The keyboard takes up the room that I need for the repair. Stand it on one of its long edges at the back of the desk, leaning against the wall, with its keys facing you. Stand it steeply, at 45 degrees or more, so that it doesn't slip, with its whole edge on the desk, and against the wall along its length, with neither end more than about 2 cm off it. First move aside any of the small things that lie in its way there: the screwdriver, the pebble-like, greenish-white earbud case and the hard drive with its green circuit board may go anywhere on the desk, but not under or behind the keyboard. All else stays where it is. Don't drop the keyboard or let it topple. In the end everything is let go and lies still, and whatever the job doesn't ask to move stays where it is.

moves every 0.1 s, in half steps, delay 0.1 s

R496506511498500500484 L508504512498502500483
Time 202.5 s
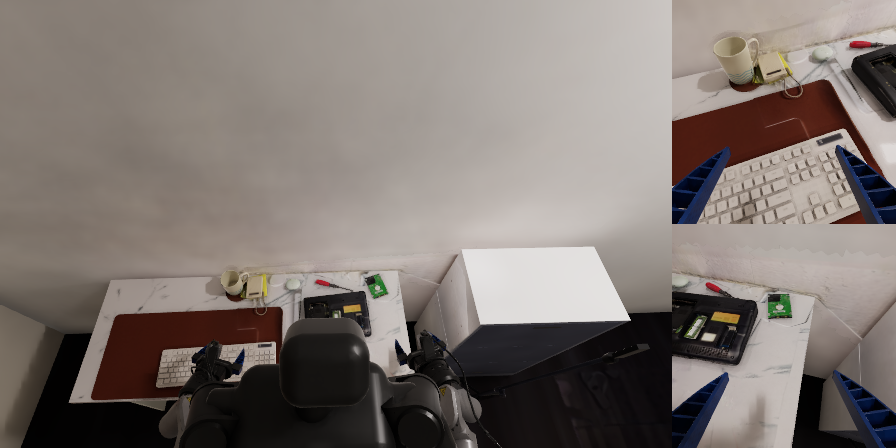C556 R565814338476557579595498530102e573749222 L407818330518558579597501477102e423762218

R492512525496498499484 L516510525498502502482
R480524557494496499490 L537518557496506501489e467528537
R474538581490494496500 L555526583494510501500e459544560
R464542603489492496500 L566530601493514505500
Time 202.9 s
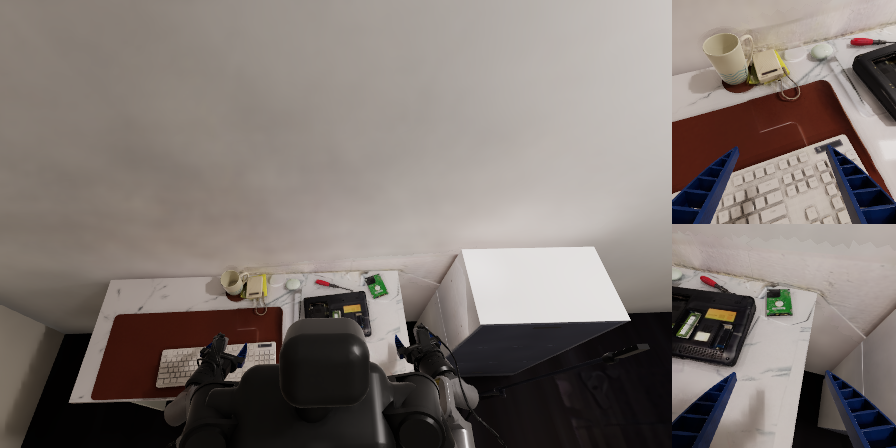C556 R564818345476561575595498532087e573756229 L412822337519561577597501476085e421766223

R462546611488492498500 L571532606491512503500
R459546617488492498500 L574530612491512503500e484556615
R460550615487492496500 L574532612491512503500e475542619
R457548616487490496500 L572532610491514505500
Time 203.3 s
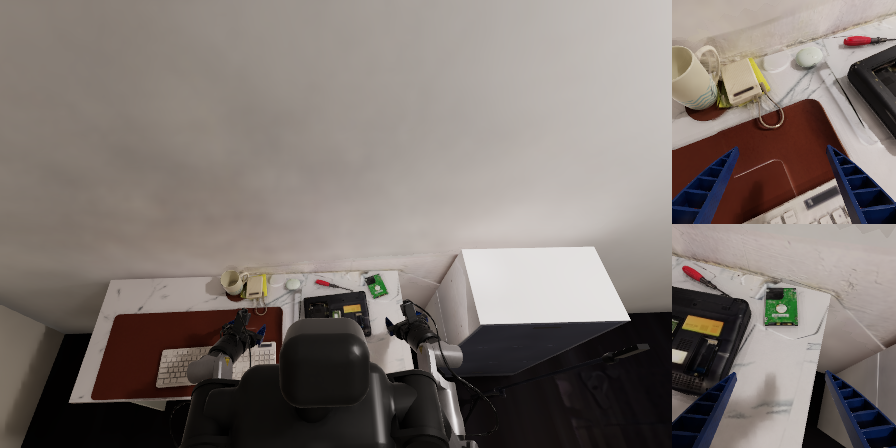C556 R557830369475570566593498537087e574771257 L427830361523568569594501467085e418779247

R460548615487490496500 L572532608491514503500
R463544605489492496500 L574530610491514503500
R467542596489494496500 L572532610491512503500e497498635
R476532569490494498500 L569528605491510503500e495486631
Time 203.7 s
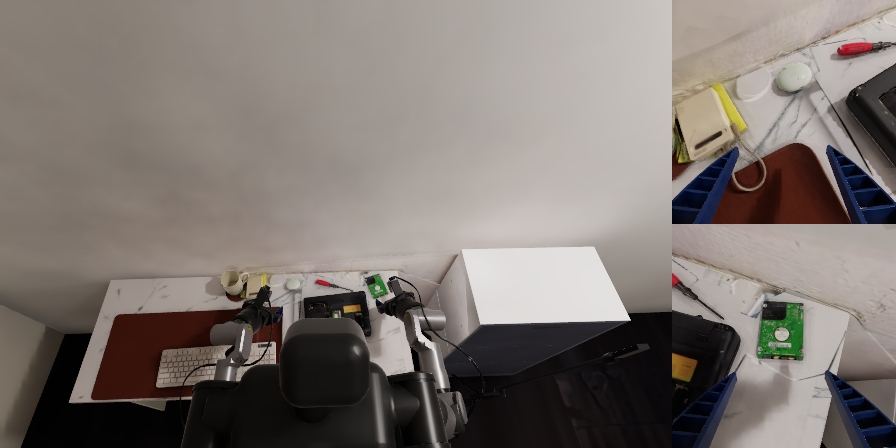C556 R550840390474577558591499542087e571775281 L441838382528573562591499459085e419782272

R482518546494496499500 L556528595493512505500
R493510519 L543518570495508503500
R495502507 L531510546498506502500
L515504521e495488530
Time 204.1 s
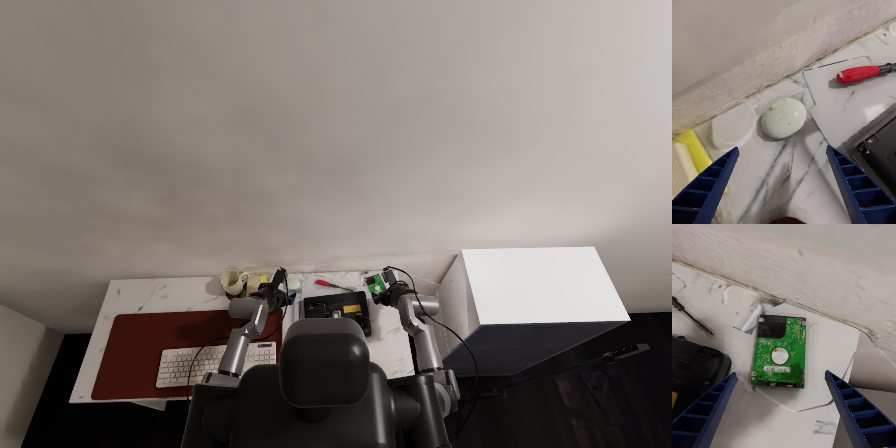C556 R548842395473579556590500543087e569774292 L449843396529577557589500454085e420779290

L507500507e490492512
hold
hold
hold
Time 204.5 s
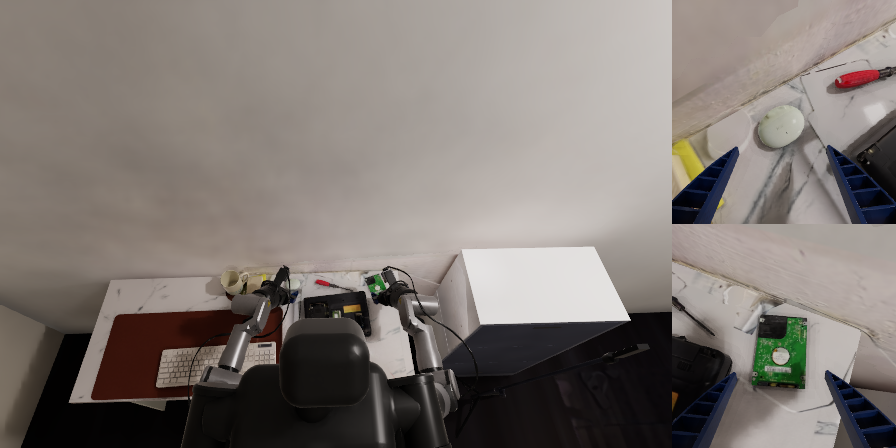C556 R548843395473579556590500544087e569773292 L450843397530577557588500453085e419778293

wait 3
R497510508 L503508507
R494520513 L505518515
R485538526 L515536529
R481552537 L524550539
R480546533 L523544532e518472558
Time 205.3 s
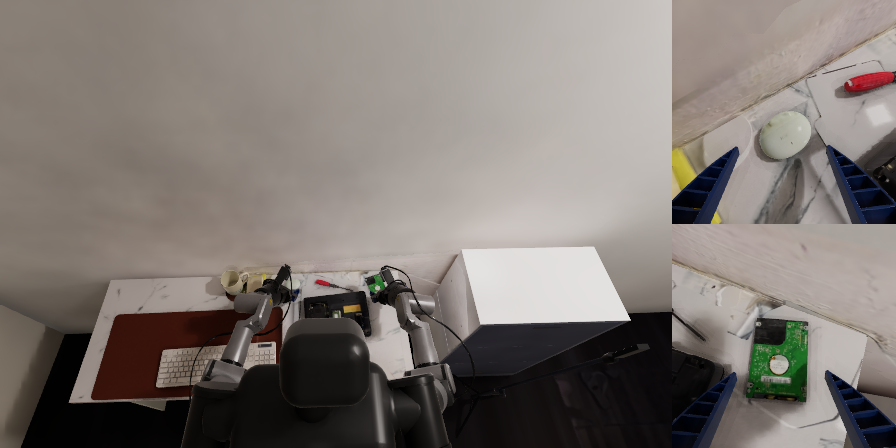C556 R546850400474578556590499544087e566773297 L452850403529576557589501454085e422776299

R486534524 L516530525e513472551
R491522517 L505520519
R494516511 L508516514
R495508505500500500464 L511508506498500500460
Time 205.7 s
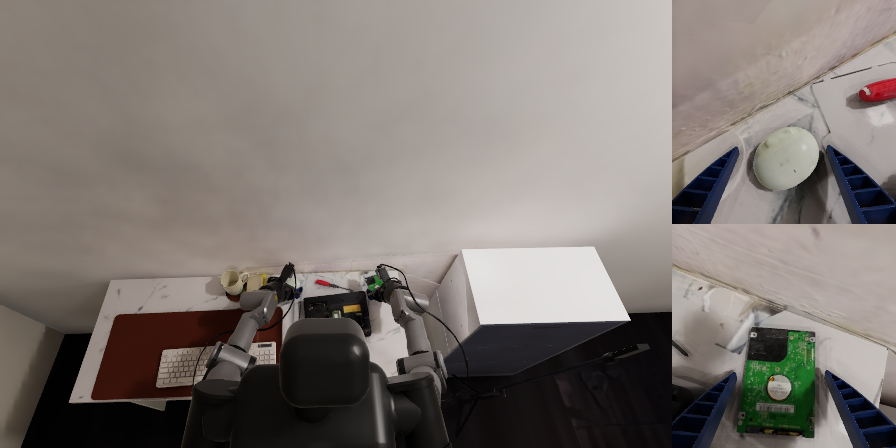C556 R544855404474579556590499543086e562771304 L454855407529577557589501454085e425772307

R494504501500500502464 L506502501498500500460
R498500500500500500476 L504500501500500500467
R500500498498500500480 L502502498500500500480
R500492498498500500480 L501494496500500500480e480500497
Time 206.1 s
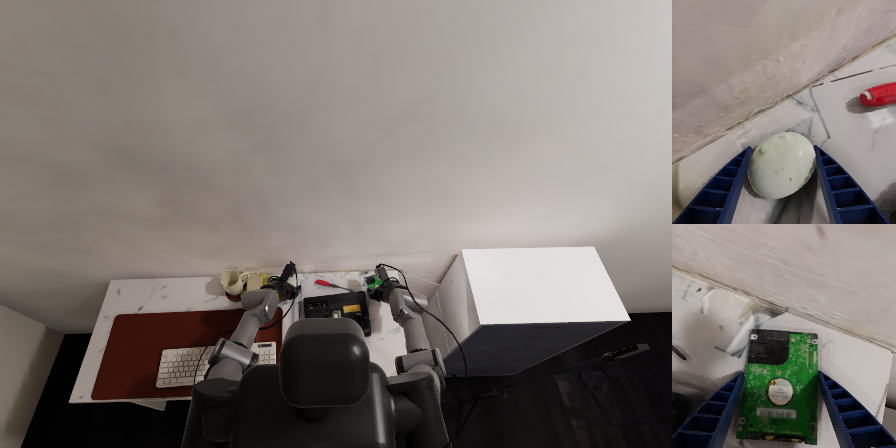C556 R544855405474579556590499544071e562771305 L454855407529577557589500454059e425771309

R502486498500500500480 L499486494500500500480e473502491
R506472499e525500486 L491474492
R509462495e529500483 L492466490
R507466497 L491470494
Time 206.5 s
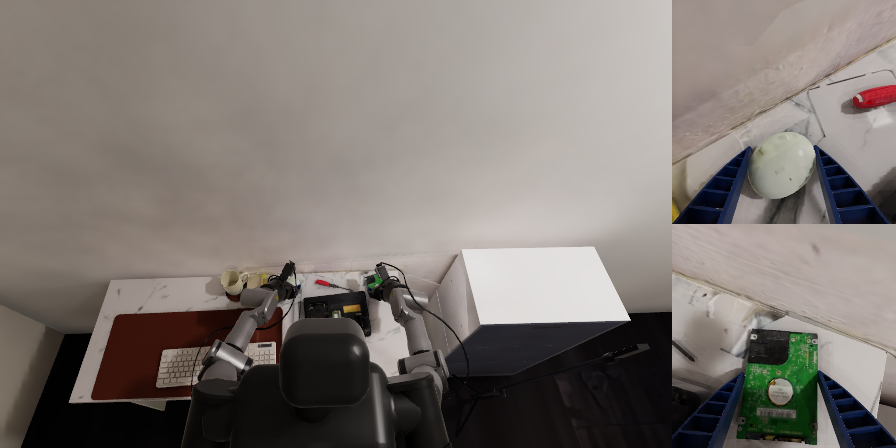C556 R544850404473579556590500543071e564771303 L454850406529577557589500454059e421771307

R504476499 L492478497
R505490497 L494490497
R504496499 L496498499
R504498499
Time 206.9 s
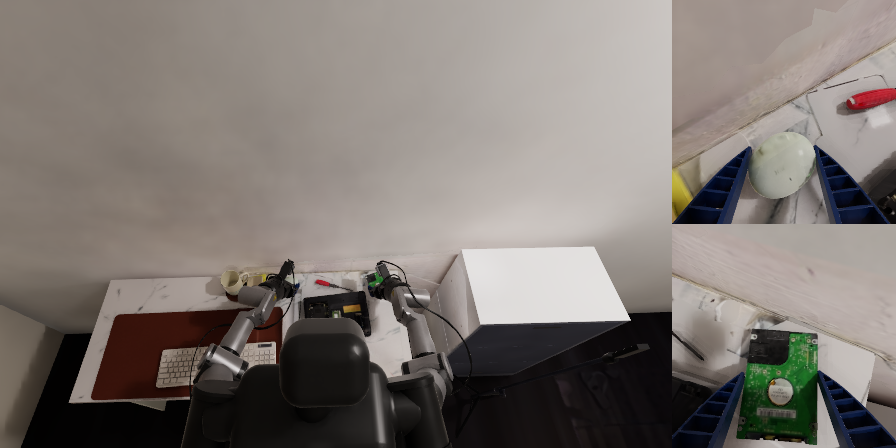C556 R544848404473579556590499544071e566771302 L453847406530577557589500454059e419772305

R504498501
R504498501
R504500501
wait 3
R506500489500504500490 L490496490
R510500475500506500490 L481492478500496500490
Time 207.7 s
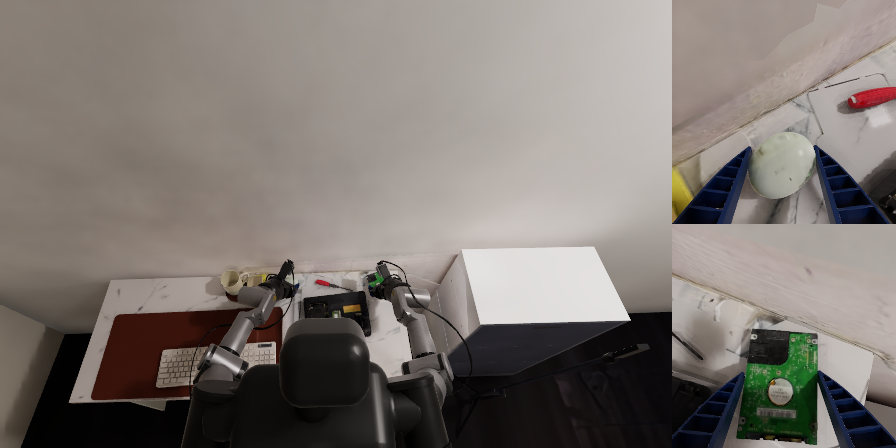C556 R545847403474579556591499542071e566772299 L453847405530577557589500454059e417773302

R518500444500512502490 L455484454500490500490
R526500421500518502490 L441478433500486500490
R534506398498522500490 L419482419498482500490
R535506390500524500490 L414486414498480500490
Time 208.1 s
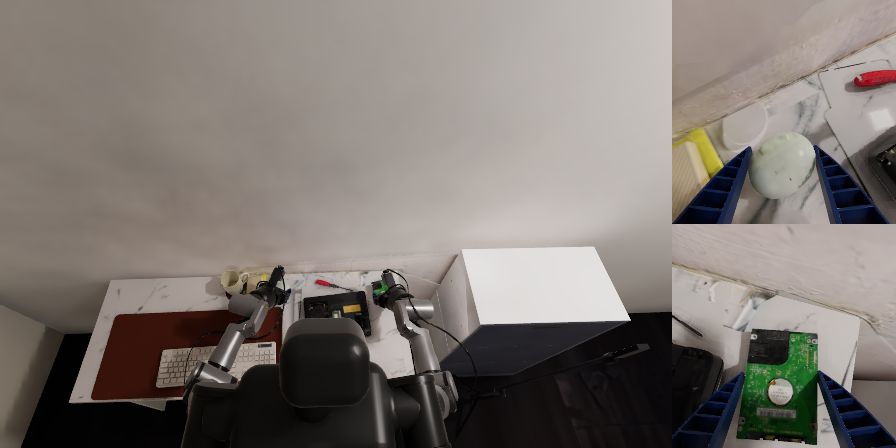C556 R551847389482579559595499531071e568775286 L441843393524577559593500462059e409776289

R521524416500516502490 L401496414500478500490
R508544444500508502490 L401504416500478500490
R500538478 L399510417500478500490
R496532487e508498501 L400510420500478500490
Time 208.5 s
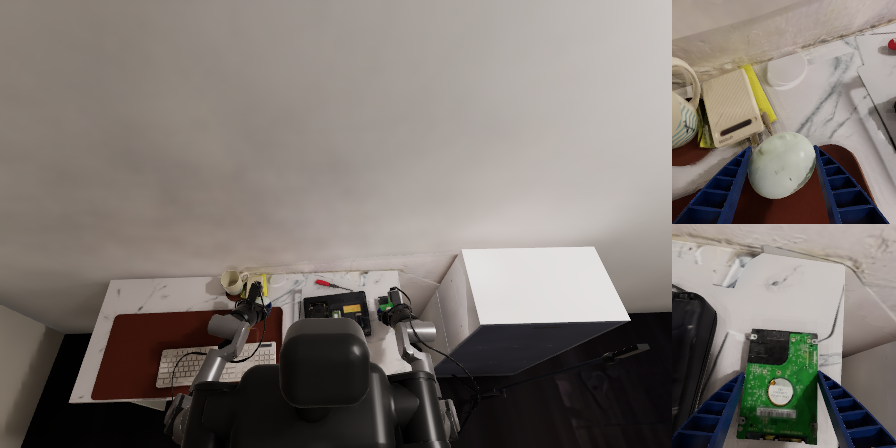C556 R554853377486579560597499523071e567777273 L421842377515576563597500477059e402776269

R496514499500498500515e513496506 L400516420498478500490
R498504500500498500515 L404520422498480500490
R497486504500498500512 L429540443500488500490e498492453
R496474501 L454556463e503498480
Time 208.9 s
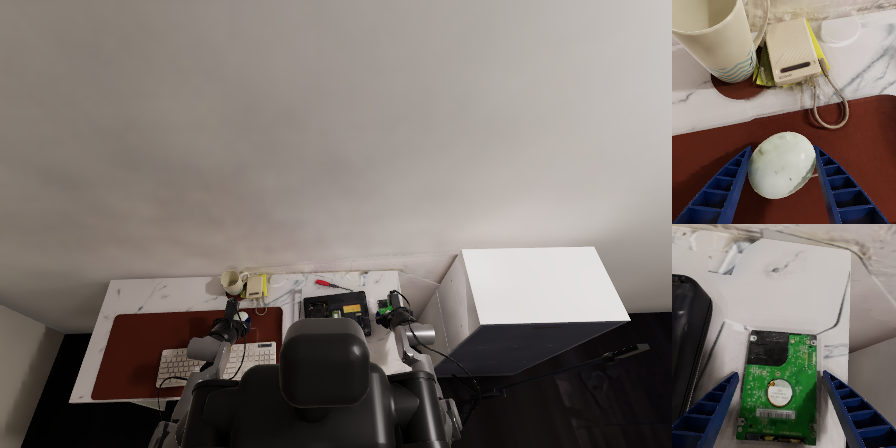C556 R554854377486579560597500524084e569777272 L403847363507576564599501489059e398774257

R498442502 L483548483
R498420500 L495532493
R471424515504502503460 L504514501498500500522
R440442528503504507460 L506504501500500500522
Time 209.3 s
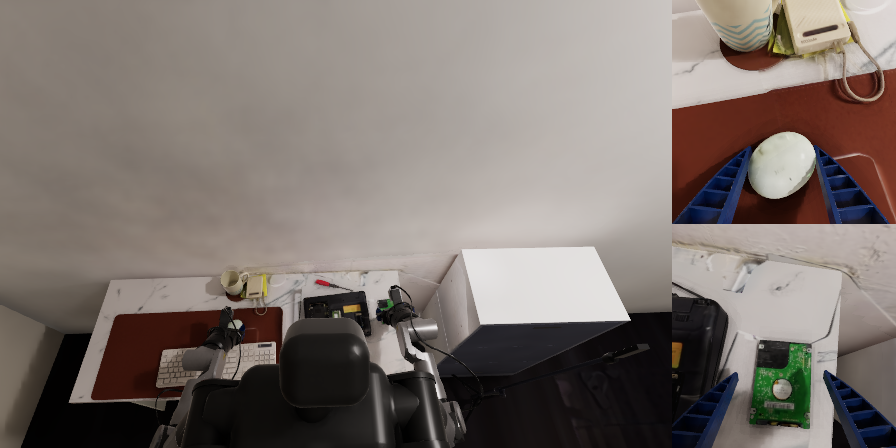C556 R553842378486579560597500523071e568777272 L400854360506577564600500490063e398773255

R411472535502504511460 L506484503500500498517
R403490542502504511460e464510542 L506470501
R398504537500504512466e470506545 L496438497498500500523
R402502540502502511481 L491414492498500500523
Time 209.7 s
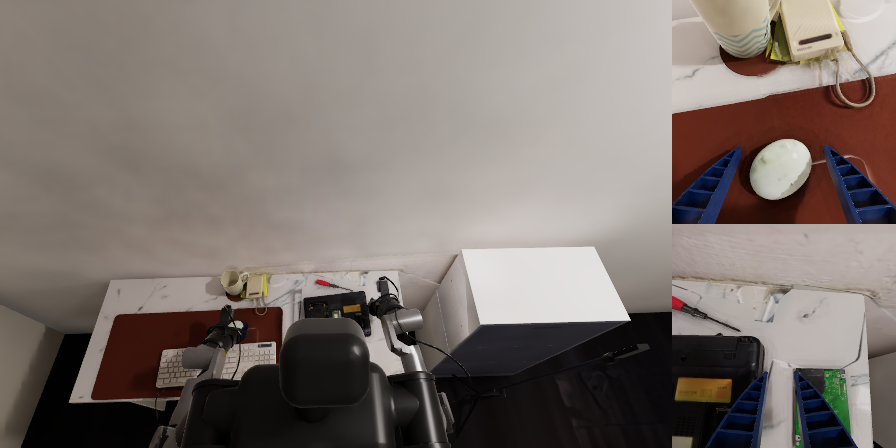C556 R536838385483577561598506518010e561778278 L401848360507578563600499490089e396771254

R400502537500502510500 L451432467489498496513
R400504537500502512500 L418468437475496490500
R400502539502502513500e467496551 L394490423469496491500
R402504538500504510500e472492554 L394496423470498489500
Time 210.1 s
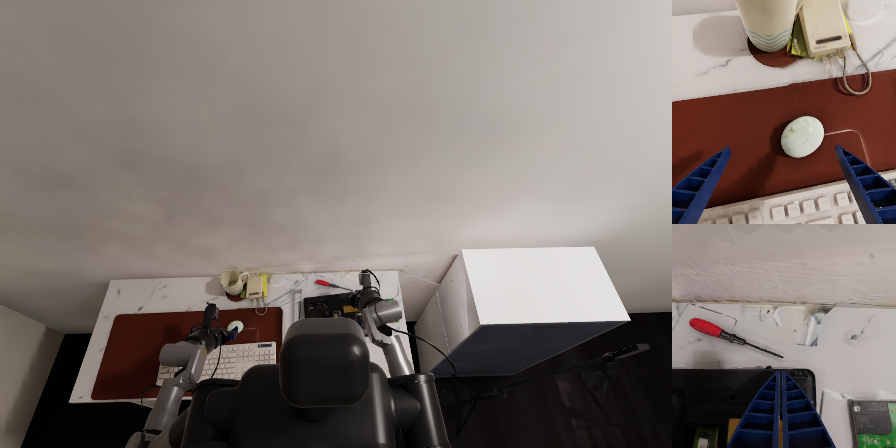C556 R519839392480576562598513516002e553779286 L390839352510584554599493492101e387763251

R406502536501502508500 L394498423470496489500
R406500536502502511500 L394496423469496491500e465456516
R431502524501502508500 L396496423470496489500e471466525
R453502516e496488534 L397494427470494487500
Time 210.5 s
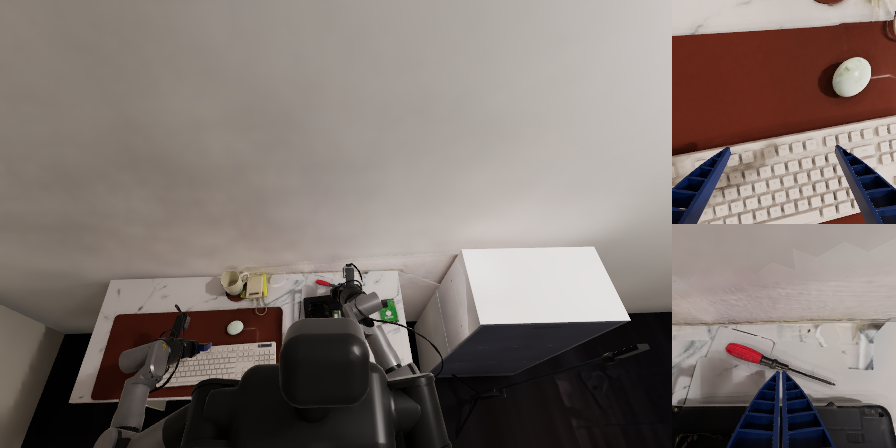C556 R501840399476574563597520513002e547777295 L366839333518593531598482496101e376751255

R478500508e521488528 L402494436471494489500
R493498505 L411494442475496490500
L440496459483498493500
R496500499 L463496477489496496500
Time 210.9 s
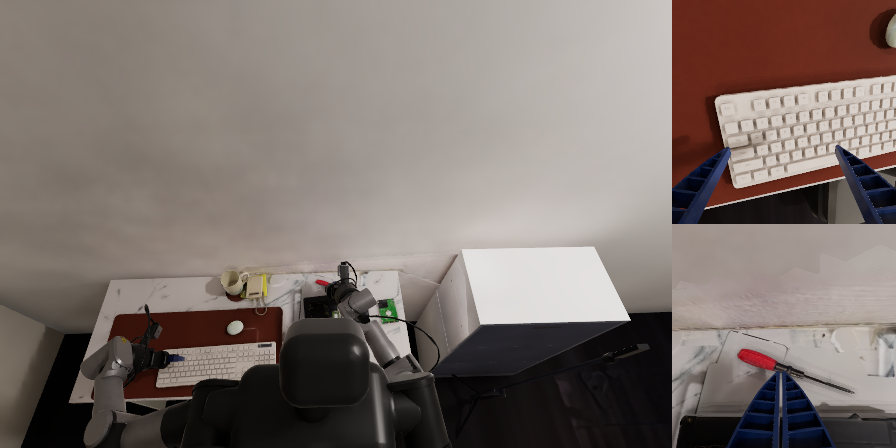C556 R499840401476574563597521512002e548776299 L348838320524596515597475502101e372747263

Re522494512 L489500492
Re522494512 L498500500
hold
hold
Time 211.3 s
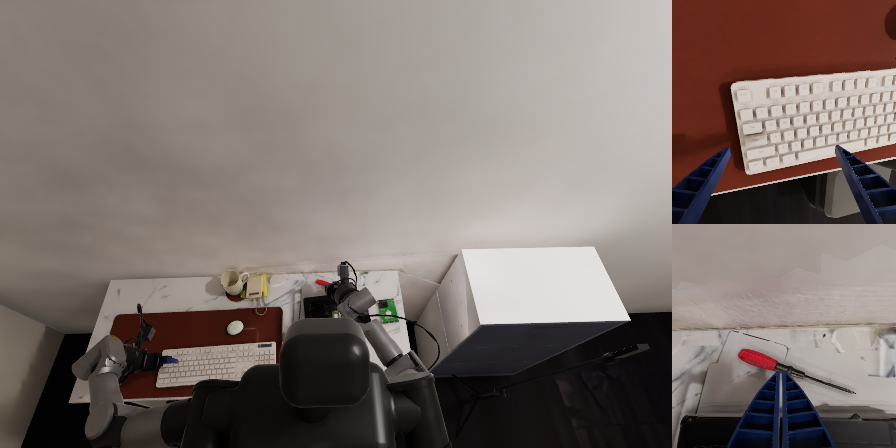C556 R498840401476574563597520513002e549775300 L347838319525596513597475504101e372746266

hold
hold
hold
hold
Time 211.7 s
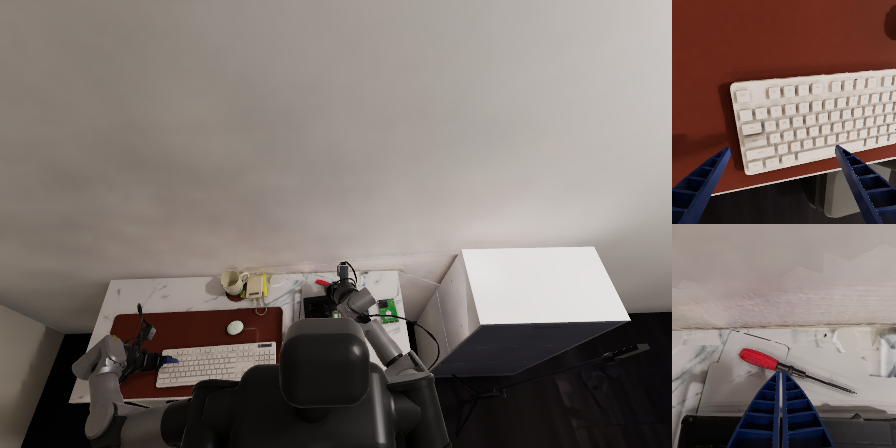C556 R498840400476574563597521513002e549775301 L347838319525596513597474504101e372746266

hold
hold
R499508506500498500500
R498518512502496500500
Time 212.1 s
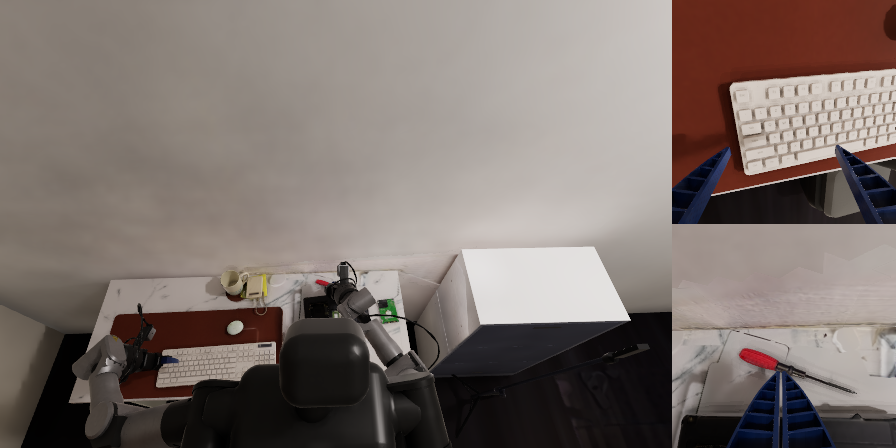C556 R498840401475574563597521513002e549774302 L347838319525596513597474504101e372746266

R499538526503490496500
R499556538501484494500e499466565
R501552539501486494500e492460568
R508540536503490492500
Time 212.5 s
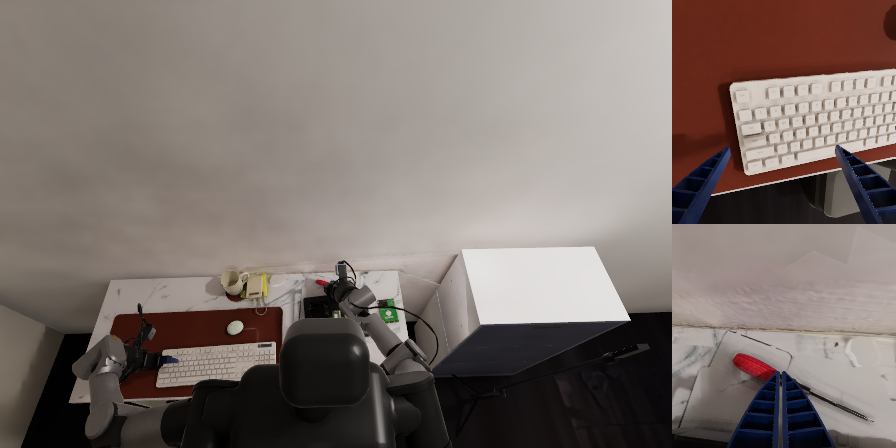C556 R497849407471573562596520522002e547770310 L347838319525596513597474504101e372746266

R498528524501494496500
R493520515
R494510511
R495508505
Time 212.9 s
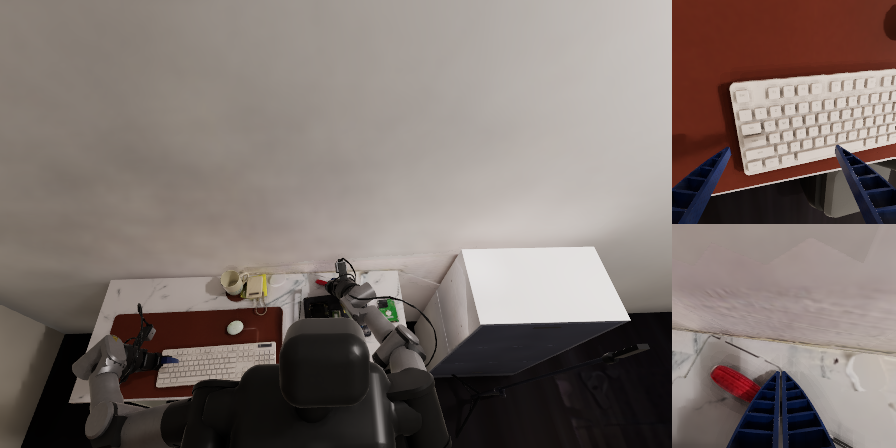C556 R497854411471573561595518524002e543766316 L347838319525596513597474504101e372746266

R495504491494498499500
R496502477486494498500
R498498467478492496500e525484519
R500498464474492496500e520478524
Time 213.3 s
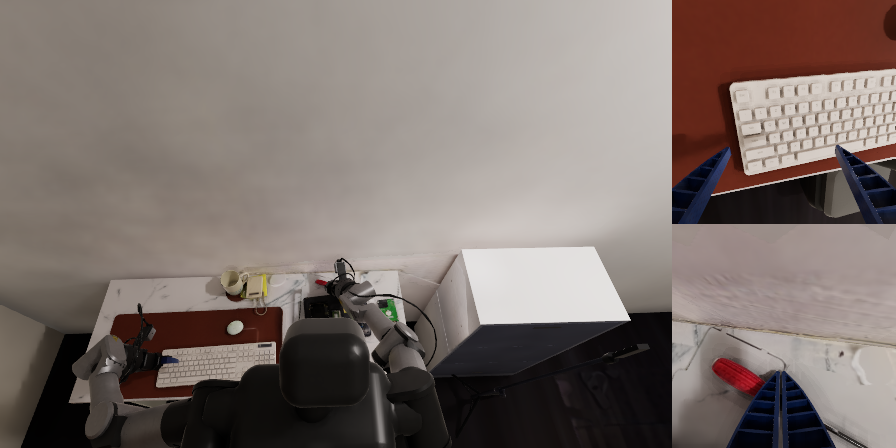C556 R496855406470579553595520524002e544764319 L347838319525596513597474504101e372746266

R500496465477488494500
R498496465474490496500
R497498469478492496500
R498496475482494497500
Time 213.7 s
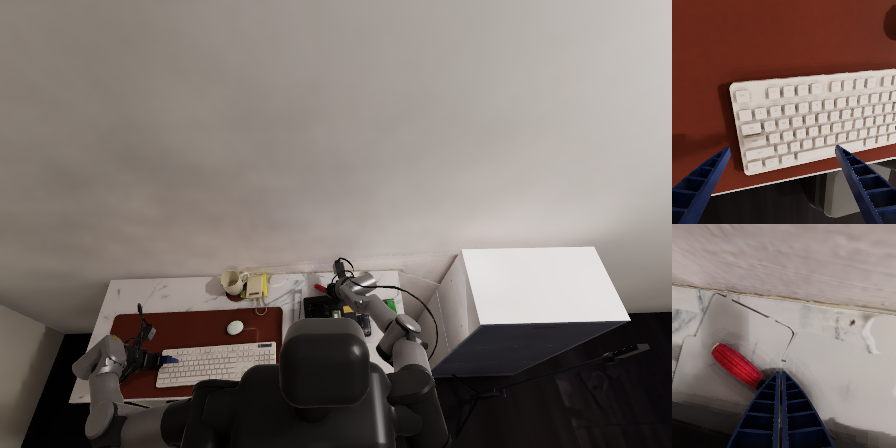C556 R496854399470588536594521527002e545760322 L347838319525596513597474504101e372746266

R497484485490496498500
R498470498
R498436500
R500412490
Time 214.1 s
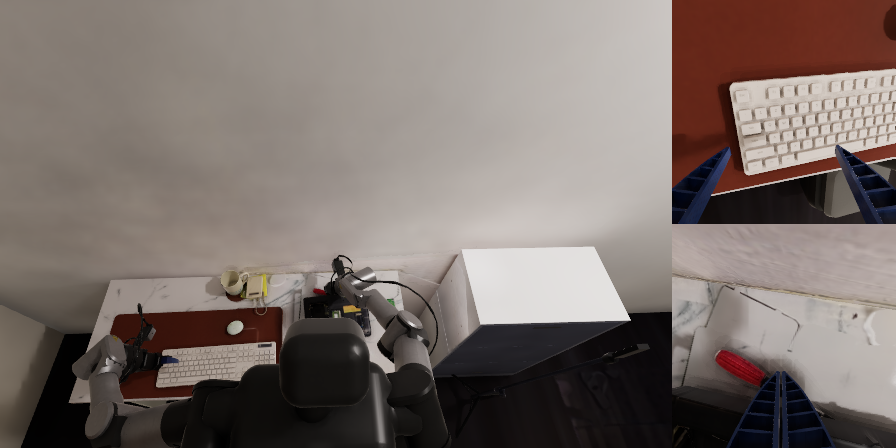C556 R496848397470590531594522526002e549759324 L347838319525596513597474504101e372746266

R474412465497496508540
R451428434489496514540
R433458409484498520540
R426478402486498522540
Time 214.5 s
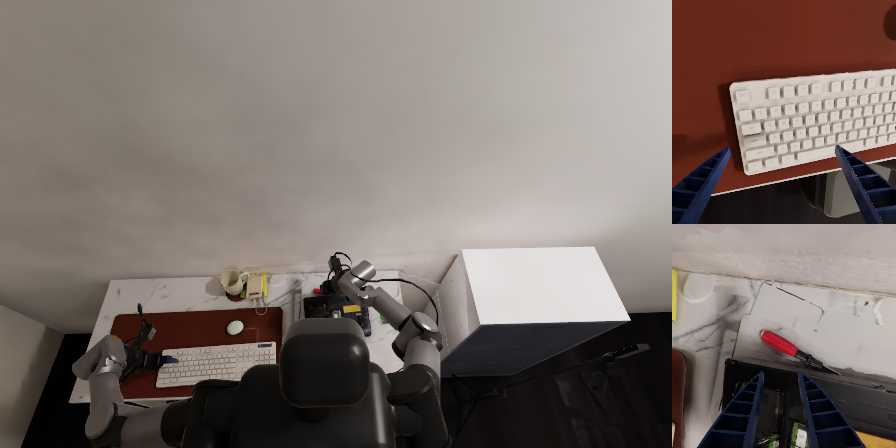C556 R488833387462589526591532525046e557760321 L347838319525596513597474504102e372746266

R425494394484498524540
R423496393482498523525
R421498393482498521509
R421498393484498520500
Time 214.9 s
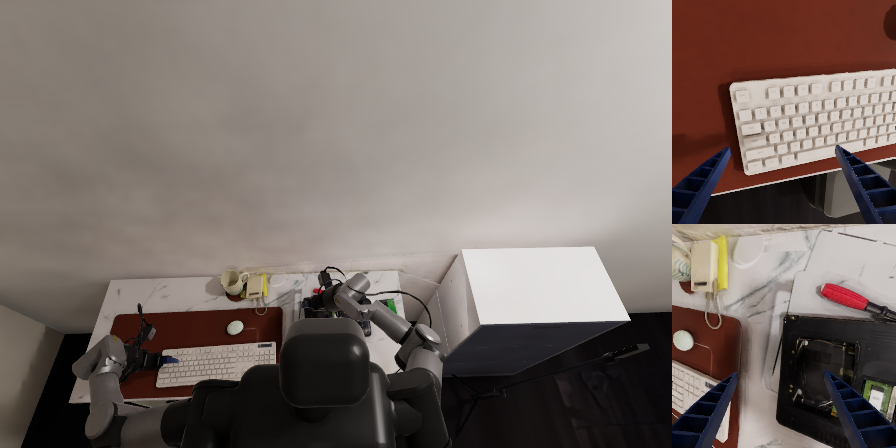C556 R473832366448584516585548521085e558766313 L347838319525596513597474504102e372746266

R421502393484498520500
R421504393486498522500
R421508393486498520500
R422510391485498518500
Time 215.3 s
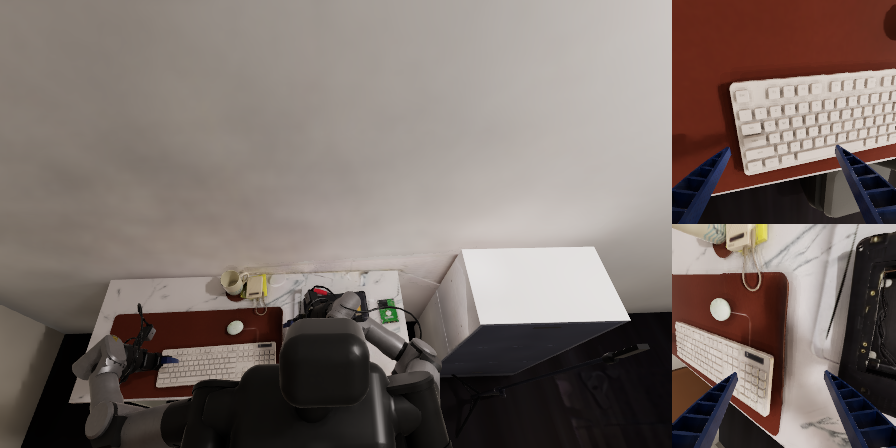C556 R457832346437577507577561516085e556772305 L347838319525596513597474504102e372746266

R427508398485498518500
R433508405487498518500
R453506433492500511500
R469504456495500507500
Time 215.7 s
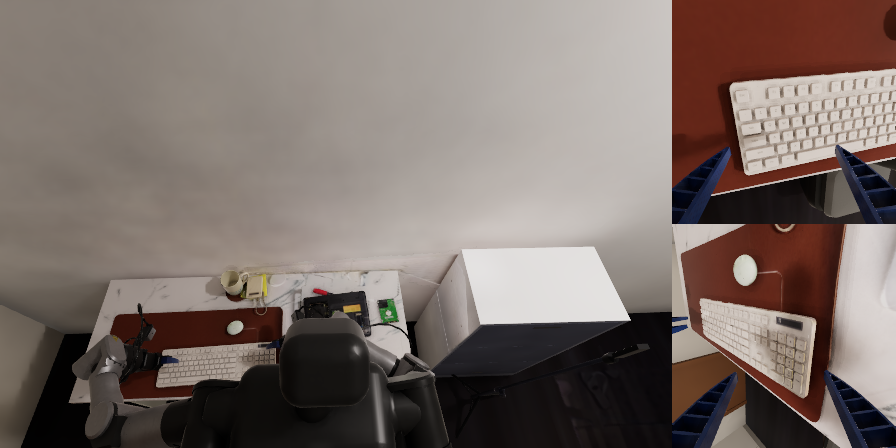C556 R444834328429571501570570512085e552776297 L347838319525596513597474504102e372746266

R485500481
R495500491e501498504
Re503498507
hold
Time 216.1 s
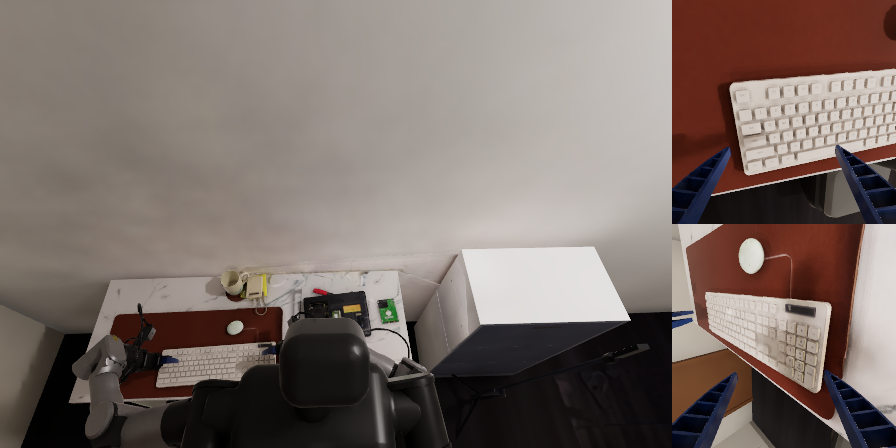C556 R443834326428569500569572510085e551777295 L347838319525596513597474504102e372746267

hold
hold
R494508499 L500510500
R490516498 L500520502
R482534499 L498540502
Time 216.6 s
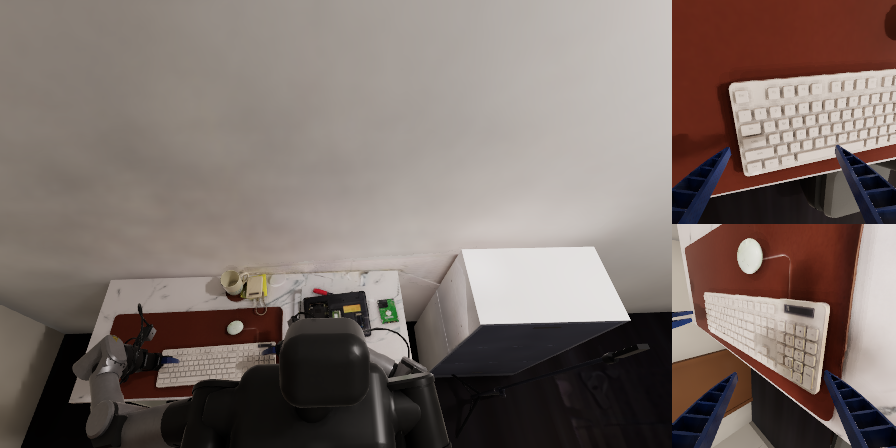C556 R442836326428569500569572510085e550777295 L347840319525596513596474504102e373747268

R476546500 L497554504
R480544499e478494521 L500550502
R486536498e487492526 L499538504
R494528501 L497526504
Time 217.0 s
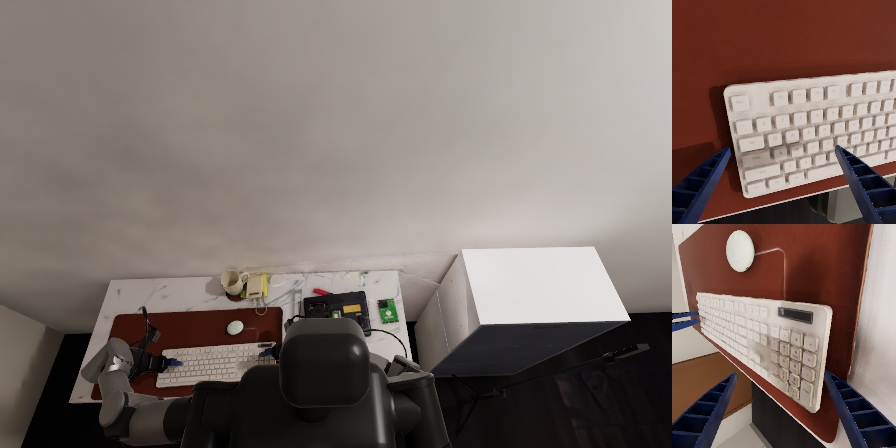C556 R437843326427568500568573510085e546777297 L347849319525596513596474504102e375751274

R498522500 L499520504
R488508498 L500510502500500500485
R484502497e489492518 L502504502500500500485
R482494499e492490523 L508498501500500500491
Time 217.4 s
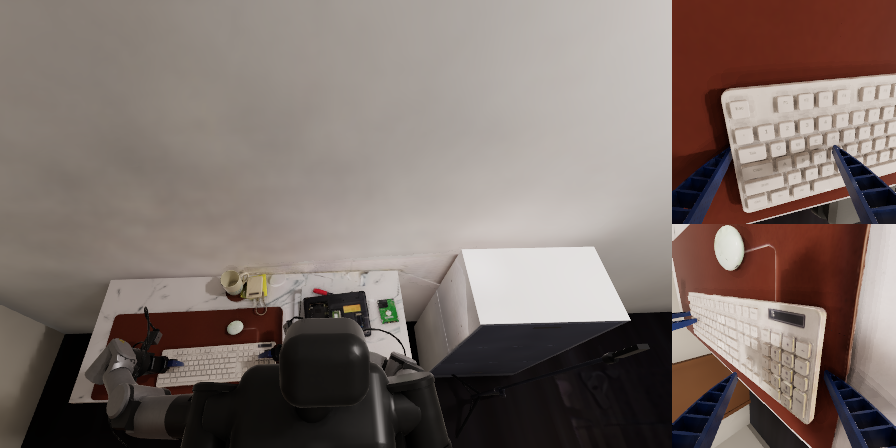C556 R436846326428569500569572510085e544776299 L347852319525596513597474504089e376752277

R486490500 L518496501
R484486497 L526494501e490492462
R480482497 L532496502e492490466
R480472497 L529490499
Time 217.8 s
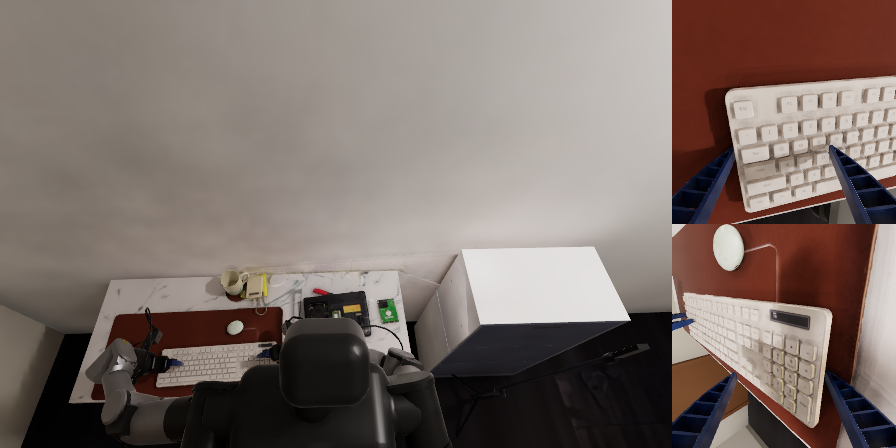C556 R436846326429571500570570510087e544775301 L347850320522597513597477505090e375751272

R480464497 L526484501501504494500
R484448497501498506500 L528470503501502494507
R486434498501500506500 L530458503
R488438500501500508500 L530464503
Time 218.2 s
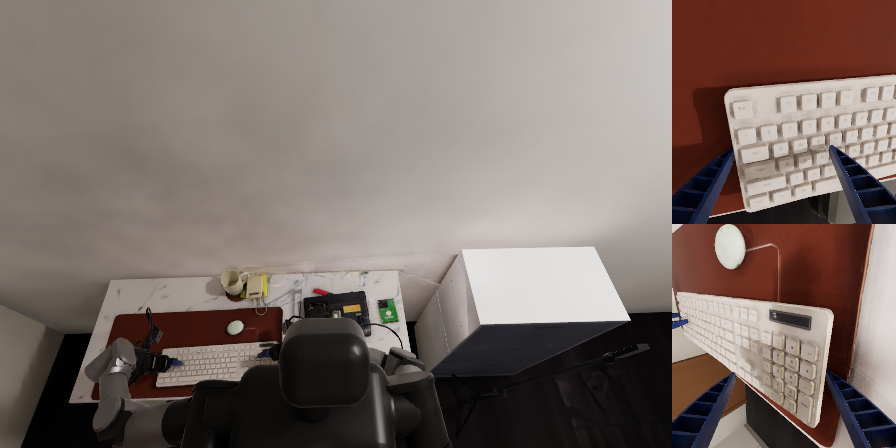C556 R438842326431573500572569510088e546775302 L349845320523597513597477505090e373748268

R486448498500498510500 L528476501
R485464495501500508500 L526490501
R480472497501500508500 L522496502
R479476494499500508500 L520498503
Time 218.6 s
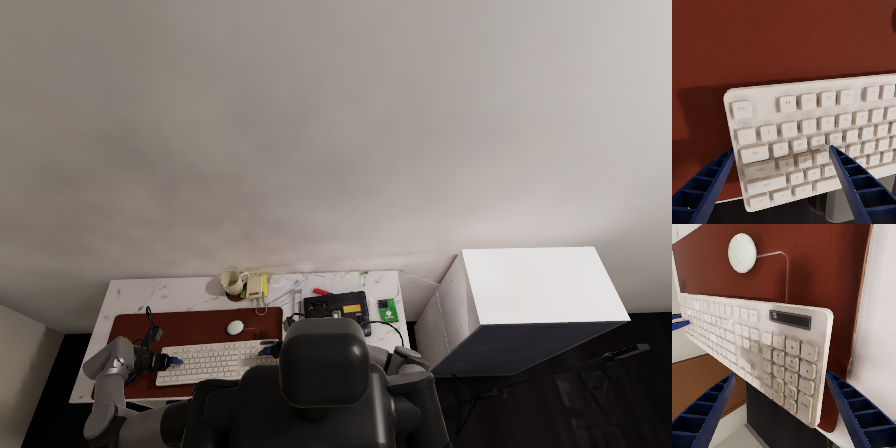C556 R439838326431572500572569511088e548774302 L350842319522597513597477504090e372746264

R478478496499500508500 L520498503
R478478496501500506500 L520498503
R478478496501500506500 L520498503
R477476494501498508500 L520498503
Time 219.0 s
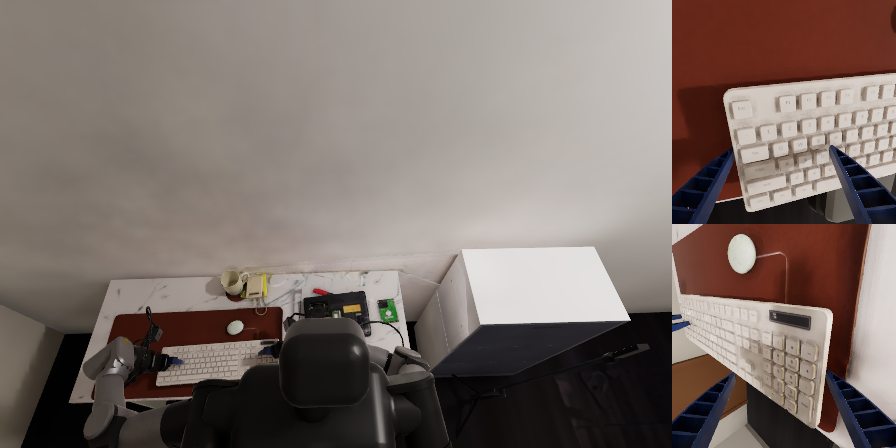C556 R439838327431572500572569510088e548774302 L351842319523597513597477504090e372746264

R477476494499498508500 L518500503
R477478494499500508500 L519500505
R476478496501500508500 L519500505
R478478496501500508500 L519500505
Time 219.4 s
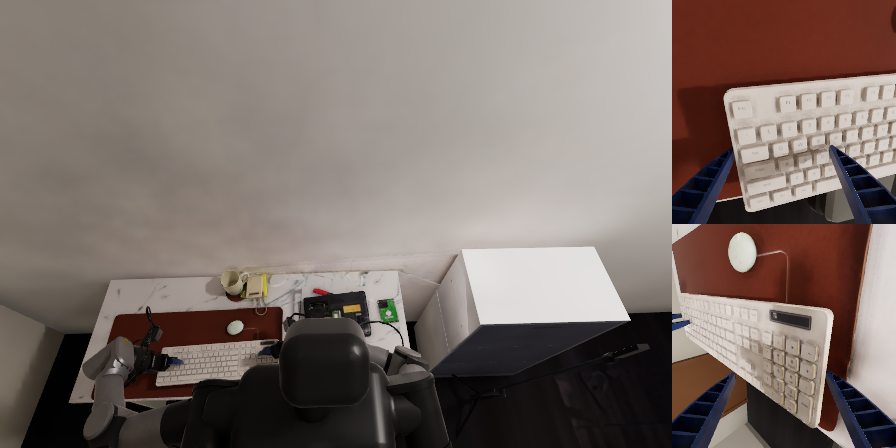C556 R439838326430572500571569510088e550774302 L350842319523597513597477504090e371745263

R476478496501500508500 L520500503
R476478496501500508500 L520500503
R490468496501500506500 L532492506
R502460498501500506500 L544482506
R522446500501500504500 L566468507
R541436499502500502500e537506476 L584458507503504496500
R553436501504500499500e538508466 L598458507505504495500
